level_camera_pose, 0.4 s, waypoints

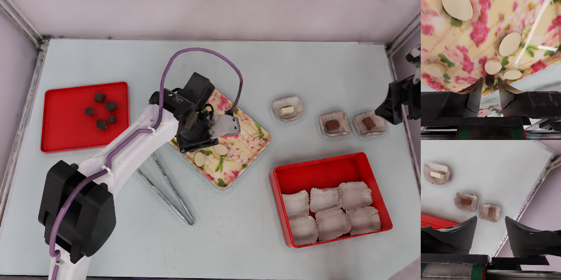R 460 632 316, -27 77 58, 91 0 42, 70. L -52 728 246, 27 96 5, 18 0 -98, 36. Camera 750, 0 94 33, 100 0 0
R615658329473577558591500542070 L487682312527596505518500402036

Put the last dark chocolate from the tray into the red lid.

L487681312526596505518500402018
